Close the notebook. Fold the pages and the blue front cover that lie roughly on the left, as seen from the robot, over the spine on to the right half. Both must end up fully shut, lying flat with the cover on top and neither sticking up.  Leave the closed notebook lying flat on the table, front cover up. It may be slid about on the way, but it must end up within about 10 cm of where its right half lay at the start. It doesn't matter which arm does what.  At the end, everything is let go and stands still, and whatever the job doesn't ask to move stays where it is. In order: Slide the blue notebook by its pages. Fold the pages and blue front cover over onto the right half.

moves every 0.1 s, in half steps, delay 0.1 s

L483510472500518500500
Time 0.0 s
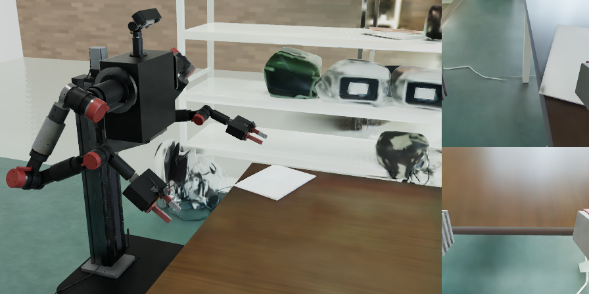C519 R462683608573564476468502405071e342663634 L548681788587538469465503406071e419668837

R501502504 L466516442496534499500
R501502504 L444528412496554499500
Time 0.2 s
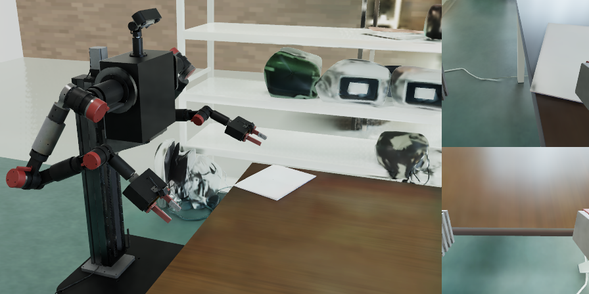C519 R462682608574563476468502405071e342663634 L546682784585537462457503410071e421666843

L428536390494570500500
L440530411496558499500
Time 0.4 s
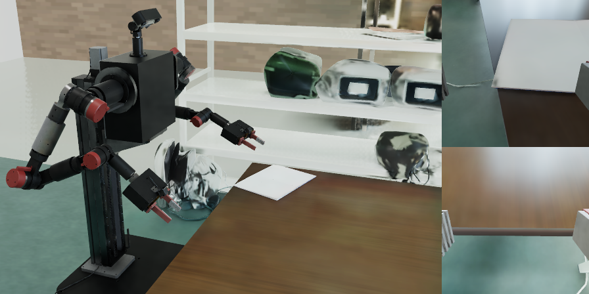C519 R462682608574563476468502405071e342663634 L540685774574536443438503421071e427662856

L458520439498538501500
L479506467496518501500
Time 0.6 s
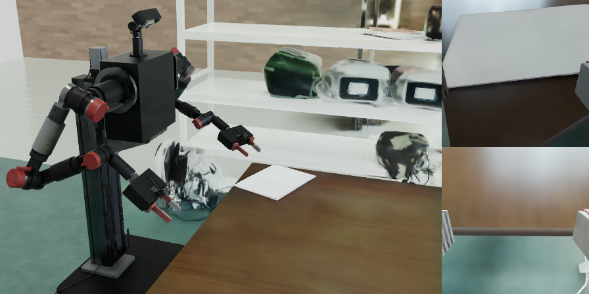C519 R462682608574563476468502405071e342663634 L535689767562536430424503435071e437657867

L496498489
L499498496
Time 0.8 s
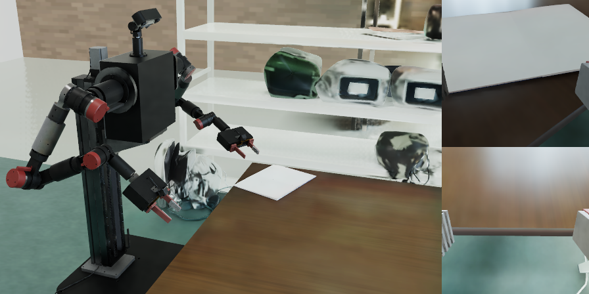C519 R462682608574563476468502405071e342663634 L533689764558535426421502439071e441656870

L499496496
L499496496
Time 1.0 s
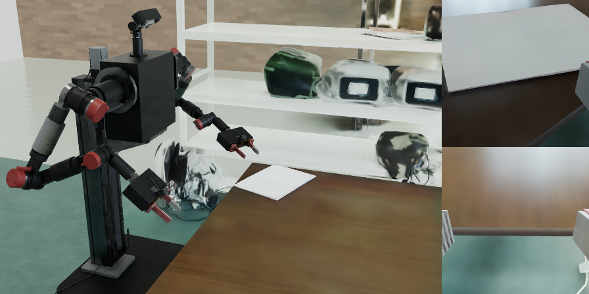C519 R462682608574563476468502405071e342663634 L533690764558535426421502439071e442656870

L499496496
hold
L515482488503498503500
L531464480507496506500
L567464461510494509500
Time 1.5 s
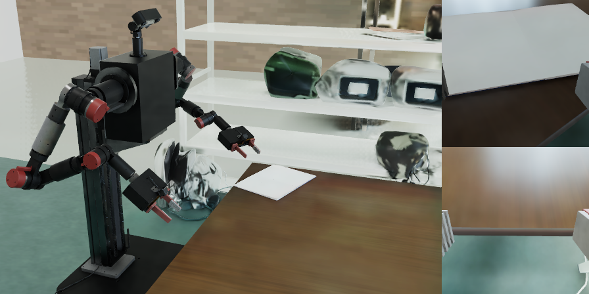C519 R462682608574563476468502405071e342663634 L534689763558537428422502438071e443657869

L593478447513492512500
L606486440512490510500
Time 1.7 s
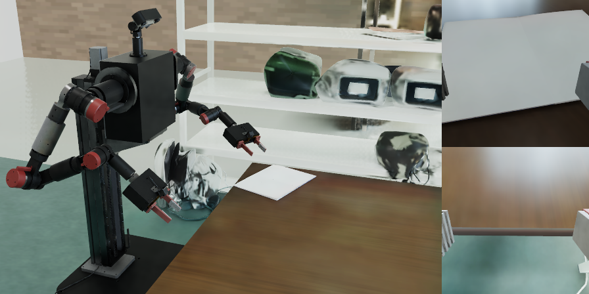C519 R462682608574563476468502405071e342663634 L543685758558543431424501435071e456662864

L607494437512490510500
L607500437513492512500
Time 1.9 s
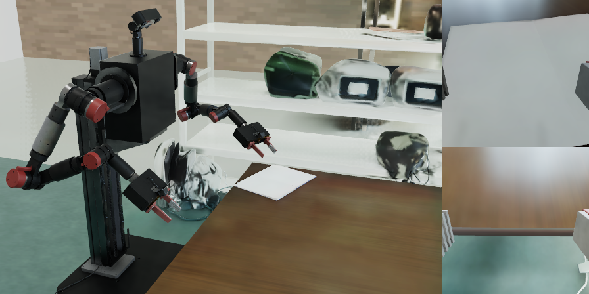C519 R462682608574563476468502405071e342663634 L554685752559550436426501432071e471665856

L605504438512492510500
L603508437512490510500
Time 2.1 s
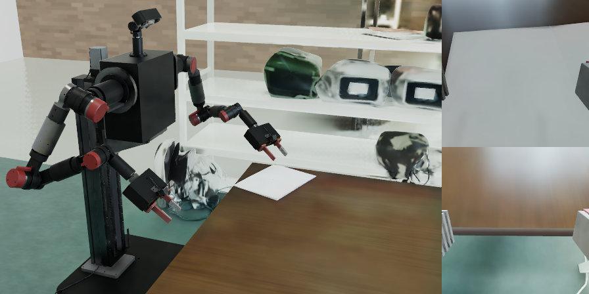C519 R462682608574563476468502405071e342663634 L566686746558556441429501430071e484666846

L603512437513490512500
L603516437511492513500
